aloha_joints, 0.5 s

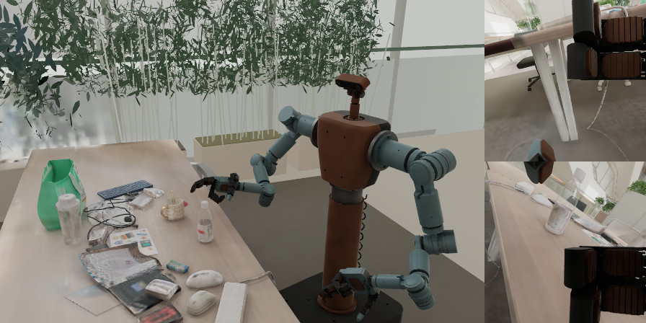R joints 129 -70 -2 77 -53 -99 -14, 518 -293 119, 53 69 -49, -73 67 14, 145, tips -79 -43 124, -126 -204 91, -100 -217 86, -14 -82 61, 5 -92 52. L joints -81 -75 -124 77 -77 -106 -1, 364 363 -104, 82 33 -47, 33 -94 -9, 147, tips -81 47 121, -118 210 87, -92 222 82, -12 82 61, 8 92 53. Torso joints 54. Base. Camera 1367 1227 927, -51 -79 -34, -84 55 0
[-1.409, -1.303, -2.172, 1.350, -1.351, -1.854, -0.021, 1.00, -0.081, 0.047, 0.121, -0.118, 0.210, 0.087, -0.092, 0.222, 0.082, -0.012, 0.082, 0.061, 0.008, 0.092, 0.053, 2.249, -1.223, -0.037, 1.338, -0.926, -1.733, -0.240, 1.00, -0.079, -0.043, 0.124, -0.126, -0.204, 0.091, -0.100, -0.217, 0.086, -0.014, -0.082, 0.061, 0.005, -0.092, 0.052, 0.054, 0.000, 0.000, 0.000]

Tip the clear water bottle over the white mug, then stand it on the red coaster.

[-1.409, -1.303, -2.172, 1.350, -1.351, -1.854, -0.021, 1.00, -0.081, 0.047, 0.121, -0.118, 0.210, 0.087, -0.092, 0.222, 0.082, -0.012, 0.082, 0.061, 0.008, 0.092, 0.053, 2.248, -1.223, -0.037, 1.338, -0.926, -1.733, -0.240, 1.00, -0.079, -0.043, 0.124, -0.126, -0.204, 0.092, -0.101, -0.217, 0.086, -0.014, -0.082, 0.062, 0.005, -0.092, 0.053, 0.054, 0.023, 0.010, 0.024]
